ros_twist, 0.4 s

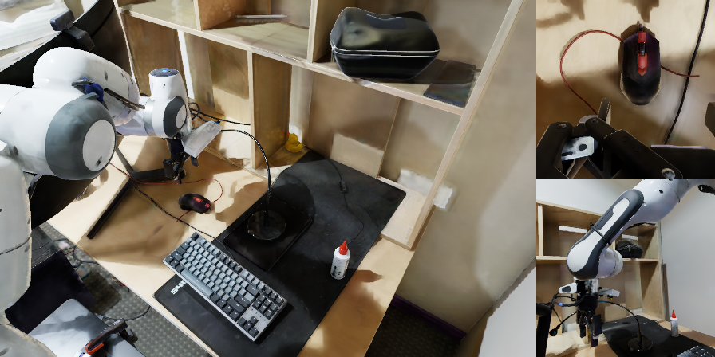R 611 238 151, 2 0 -100, -99 -12 -3, 86. Camera 66 -426 886, 61 41 -68, 55 -83 0

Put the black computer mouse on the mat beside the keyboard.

twist: {linear: {x: 0.000, y: -0.001, z: -0.001}, angular: {x: 0.00, y: 0.00, z: -0.01}}
gripper: {position: 0.086}
